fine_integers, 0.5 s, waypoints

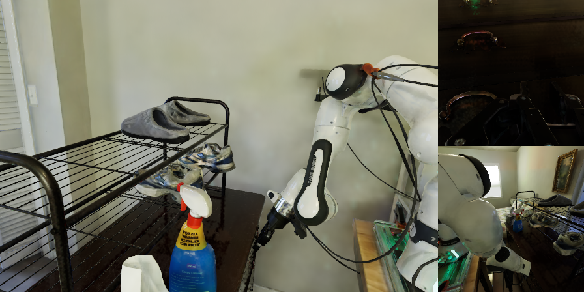R 448 -173 -93, 45 15 -88, -7 99 14, 29. Camera 294 678 529, 34 -90 -27, -93 -37 4
44786,-17341,-9310,-469,26569,2027,2944

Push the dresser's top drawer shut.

39877,-17424,1213,-823,26864,1181,8745
